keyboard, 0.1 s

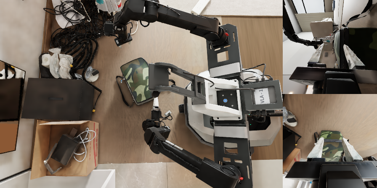R -109 946 506, -1 100 0, 90 1 43, 54. L 94 1010 152, 3 3 100, -6 100 -2, 59. Camera 1193, 0 98 18, 100 0 0

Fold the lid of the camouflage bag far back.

L> a1 f1 w8
